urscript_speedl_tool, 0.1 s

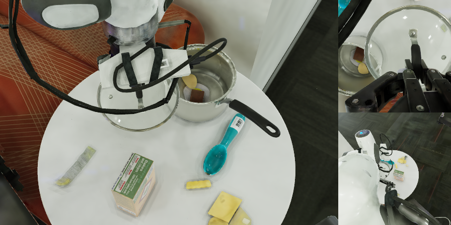R -61 640 454, 0 100 7, -98 1 -20, 15. Camera 875, 0 86 51, 100 0 0

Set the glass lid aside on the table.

speedl(in_tool([-0.078, 0.052, 0.105, -0.05, 0.03, 0.11]), a=5)
rq_move(255)
